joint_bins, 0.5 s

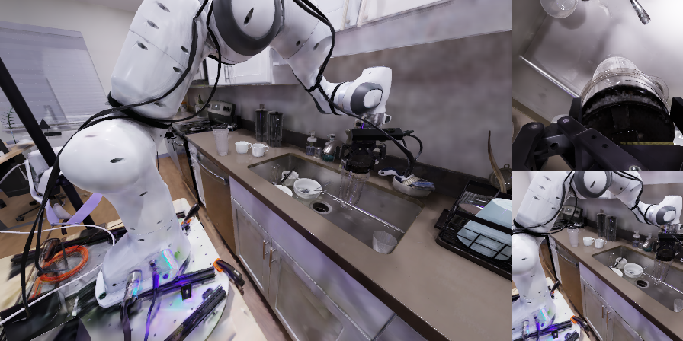R joints -15 35 0 -87 -4 127 -47, 702 -195 120, 6 -7 -100, -57 81 -10, 84. Camera 29 -416 412, 53 72 -45, 80 -60 -1

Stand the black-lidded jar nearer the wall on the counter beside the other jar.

134 87 131 83 127 131 138 160
